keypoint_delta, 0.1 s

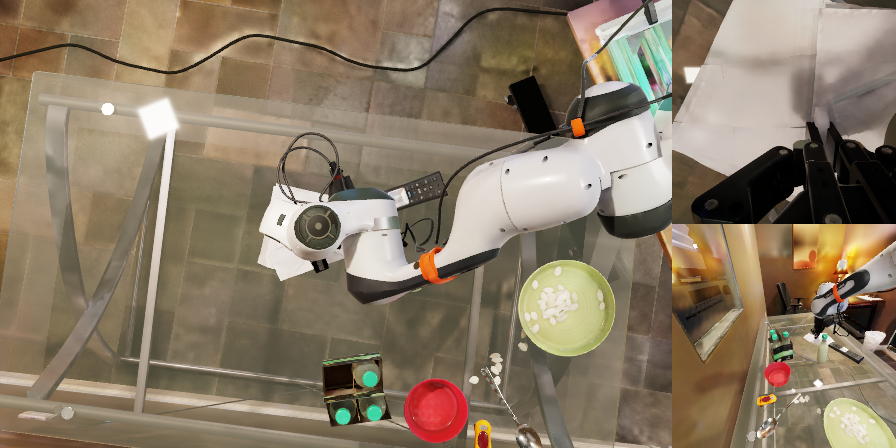R -64 1484 41, -9 100 -3, 38 0 -93, 9. Camera 1508, -1 100 5, 100 1 0

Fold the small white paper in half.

R500501499501500491495500507
